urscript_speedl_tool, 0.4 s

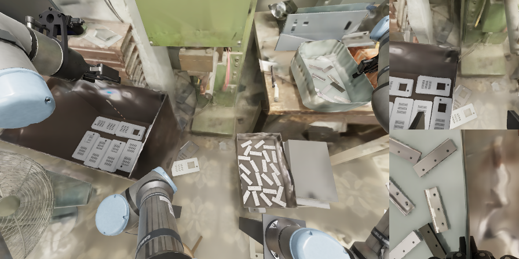R 757 632 598, -22 97 12, 97 23 -1, 6. L -308 330 361, 8 87 48, 99 0 -15, 88. Camera 760, -8 88 46, 100 9 0

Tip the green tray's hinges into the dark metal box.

speedl(in_tool([0.001, 0.000, 0.002, 0.00, 0.00, 0.00]), a=5) # right
rq_move(255) # right
speedl(in_tool([0.000, 0.000, 0.000, 0.00, 0.00, 0.00]), a=5) # left
rq_move(0) # left
